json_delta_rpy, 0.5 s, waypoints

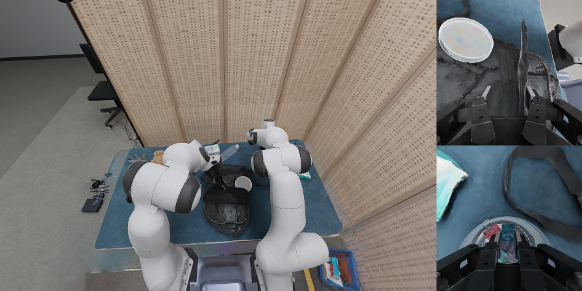R 597 -293 38, -33 -1 -94, -36 93 12, 16. L 373 -1 137, -38 -54 -75, -91 5 42, 44. Camera -114 -11 1091, 64 3 -77, 1 -100 -3

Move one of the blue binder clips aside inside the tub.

{"right": {"position": {"x": 8.2, "y": 0.0, "z": 25.5}, "rotation": {"roll": -0.2, "pitch": 0.1, "yaw": -0.1}, "grip": 0.01}, "left": {"position": {"x": 0.3, "y": 0.0, "z": 0.0}, "rotation": {"roll": 0.0, "pitch": 0.1, "yaw": 0.0}}}
